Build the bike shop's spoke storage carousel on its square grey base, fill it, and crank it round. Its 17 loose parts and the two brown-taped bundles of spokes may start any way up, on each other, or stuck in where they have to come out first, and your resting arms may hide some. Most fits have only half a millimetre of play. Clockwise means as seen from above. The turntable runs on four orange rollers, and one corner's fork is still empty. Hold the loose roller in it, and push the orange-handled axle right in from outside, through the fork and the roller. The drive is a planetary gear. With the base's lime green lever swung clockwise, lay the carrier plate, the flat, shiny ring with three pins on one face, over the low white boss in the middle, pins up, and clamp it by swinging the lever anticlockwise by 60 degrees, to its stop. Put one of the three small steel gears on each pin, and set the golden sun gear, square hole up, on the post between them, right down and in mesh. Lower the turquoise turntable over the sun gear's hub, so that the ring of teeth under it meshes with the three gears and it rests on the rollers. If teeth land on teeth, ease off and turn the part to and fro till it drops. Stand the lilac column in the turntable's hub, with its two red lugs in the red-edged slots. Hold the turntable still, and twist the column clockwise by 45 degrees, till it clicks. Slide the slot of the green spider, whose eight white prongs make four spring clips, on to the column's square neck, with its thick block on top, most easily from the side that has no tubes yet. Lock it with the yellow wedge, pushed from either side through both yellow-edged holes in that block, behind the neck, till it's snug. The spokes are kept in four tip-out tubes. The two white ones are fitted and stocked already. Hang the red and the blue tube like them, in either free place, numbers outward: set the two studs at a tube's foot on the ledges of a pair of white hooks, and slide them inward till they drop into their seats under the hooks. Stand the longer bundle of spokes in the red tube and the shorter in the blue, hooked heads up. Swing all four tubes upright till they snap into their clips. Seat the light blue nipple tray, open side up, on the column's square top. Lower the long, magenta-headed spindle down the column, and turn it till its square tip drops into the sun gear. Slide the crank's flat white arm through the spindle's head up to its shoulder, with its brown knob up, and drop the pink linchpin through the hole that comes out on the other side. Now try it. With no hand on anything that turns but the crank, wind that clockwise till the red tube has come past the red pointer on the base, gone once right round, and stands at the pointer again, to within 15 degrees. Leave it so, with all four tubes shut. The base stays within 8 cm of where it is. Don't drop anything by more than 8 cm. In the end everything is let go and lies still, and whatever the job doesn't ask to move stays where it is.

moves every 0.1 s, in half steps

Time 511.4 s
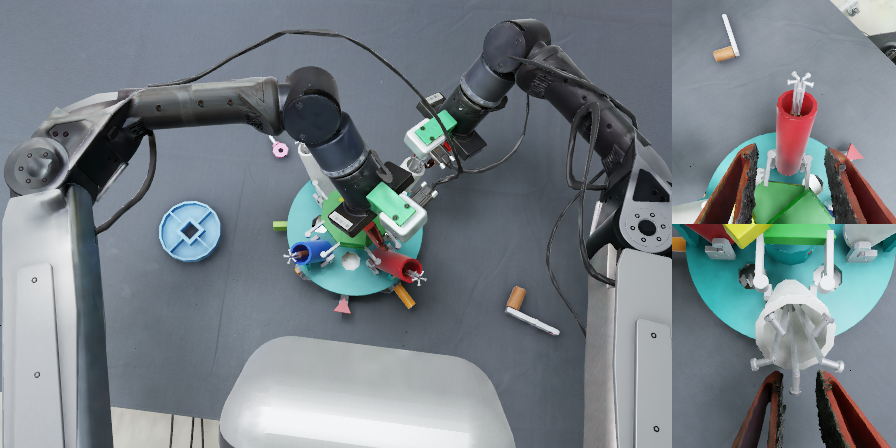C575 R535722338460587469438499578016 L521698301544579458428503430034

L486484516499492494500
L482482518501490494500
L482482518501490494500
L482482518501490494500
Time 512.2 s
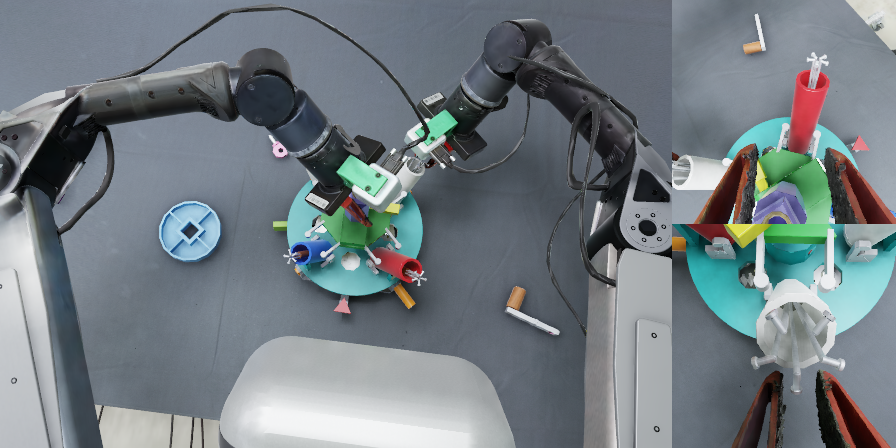C575 R535722338460587469438499578016 L515693308555576465438508422034

L483488512501492494500
L480484517501490494500
L476484519501488494500
L478484517501488494500
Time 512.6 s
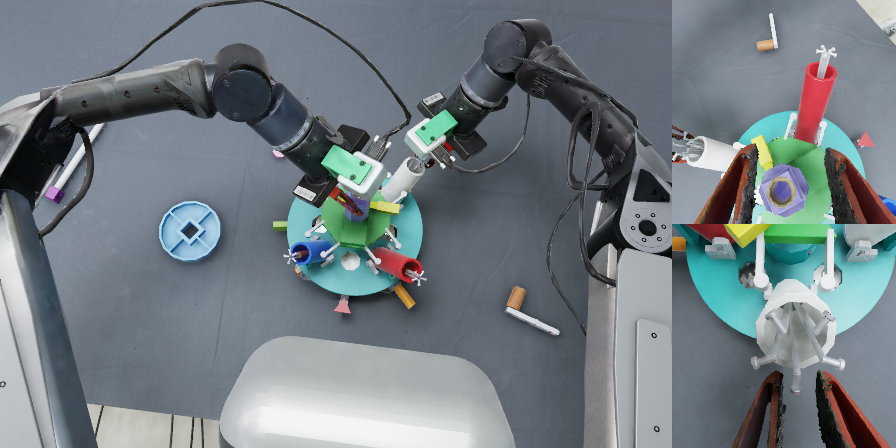C575 R535722338460587469438499578016 L512691311559574469443511419034

L481488512499490494500
L479492513501490494500
L475496511501490494500
L471500512502488496500
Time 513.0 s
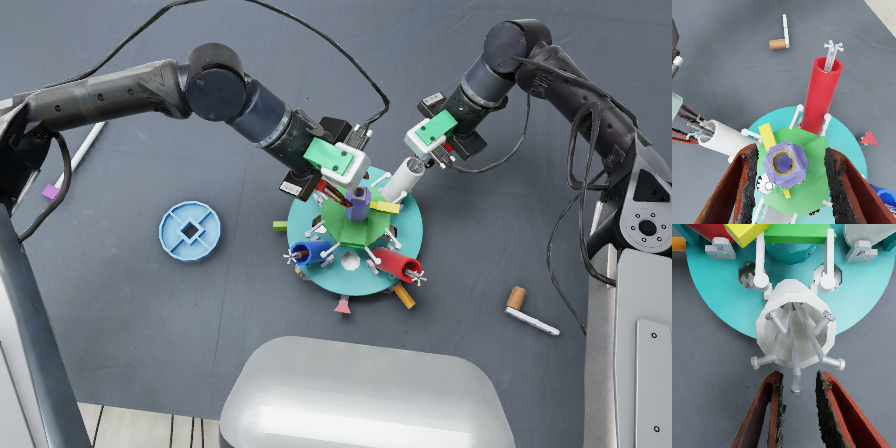C575 R535722338460587469438499578016 L507689314565572474450514414034

L471500514502488496500
L483500506502492496500
L482506504502492498500
L478512501502492498500
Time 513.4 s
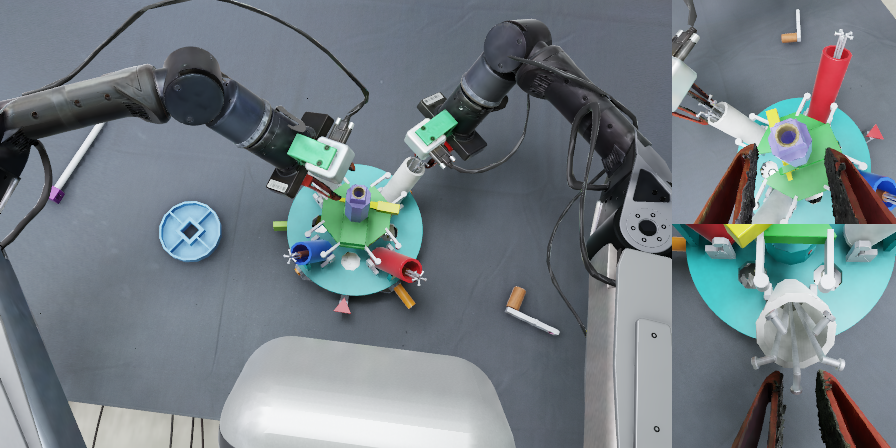C575 R535722338460587469438499578016 L504689317567571479455516412034

L472514501503490496500
L470516504503490496500
L470514504502490496500
L478510503502492496500
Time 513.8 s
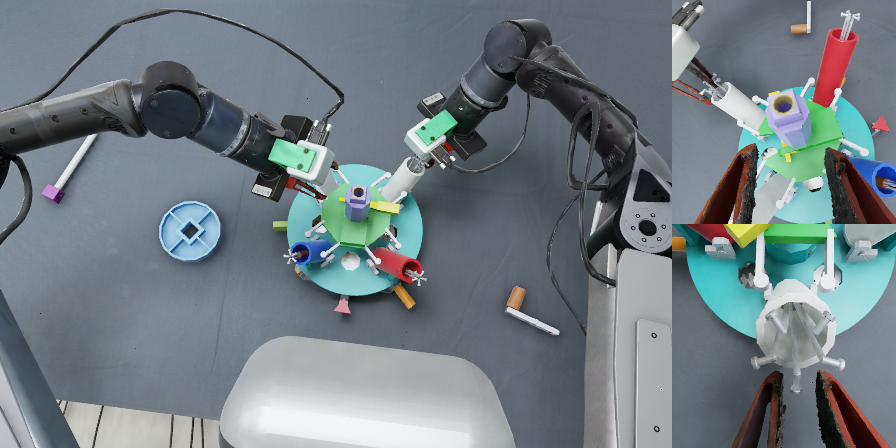C575 R535722338460587469438499578016 L499692318570570485462519410034

L478512499502492498500
L475514495502490498500
L471516493503490496500
L471516493503490496500
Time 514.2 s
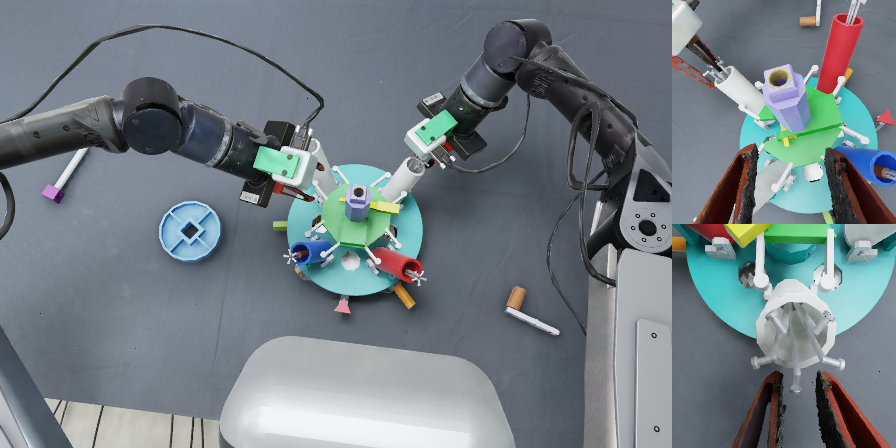C575 R535722338460587469438499578016 L494694318572568491467522408034

L471516495502490496500
L471516495502492496500
L471516495504490498500
L473514493504490498500
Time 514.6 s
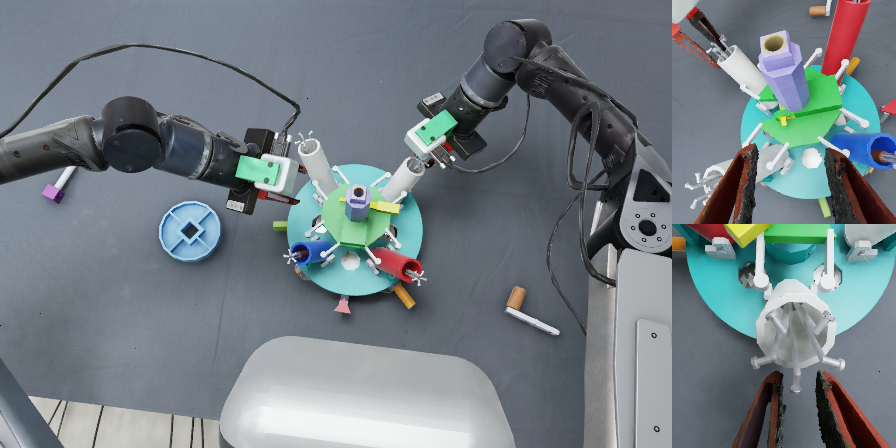C575 R535722338460587469438499578016 L489697318574567497474525407034

L474514489502492498500
L474516487502492498500
L474516487502492498500
L474514485502490496500
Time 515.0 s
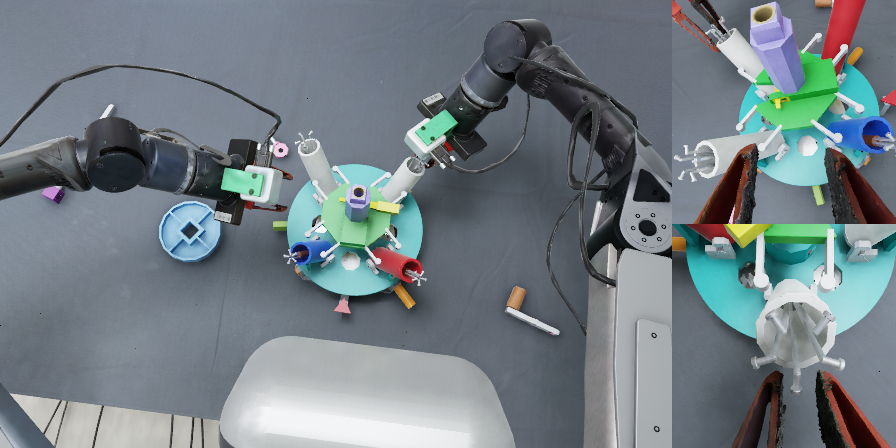C575 R535722338460587469438499578016 L484700317575566504481527406034

L474514485502490496500
L482512486
L488514485498496502500
L494518481496494502500
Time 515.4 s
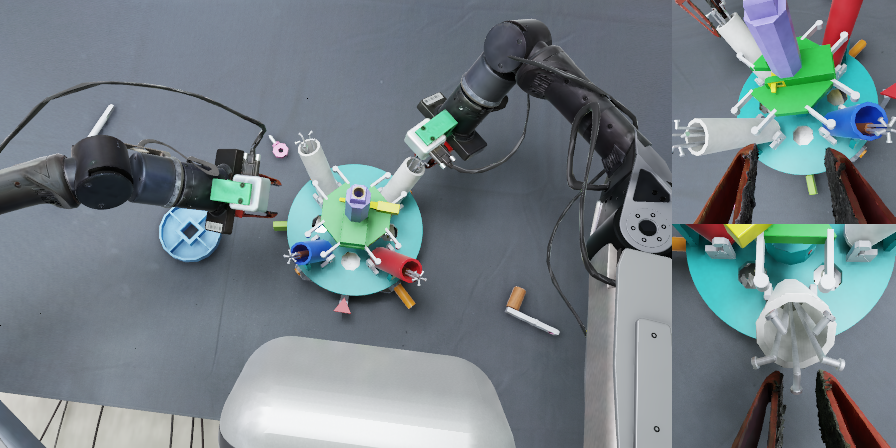C575 R535722338460587469438499578016 L480703315575566508486527405034

L493522477494494503500
L489526475495494505500
L493524477495494507500
L497526474495496507500
